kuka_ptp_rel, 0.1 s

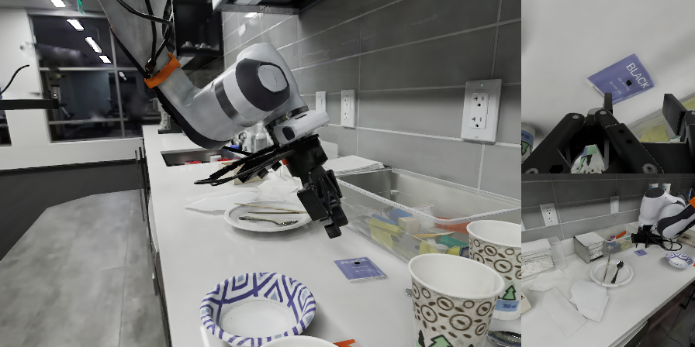R joints 10 17 -22 -122 -32 150 83, 610 -178 72, 18 -41 -90, 92 38 1, 53. Camera 142 -521 302, 63 74 -22, 76 -65 -4

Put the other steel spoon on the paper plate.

PTP_REL {A1 -0.46, A2 0.49, A3 -1.09, A4 -0.03, A5 -1.69, A6 1.60, A7 0.19}
GRIP(52.6)
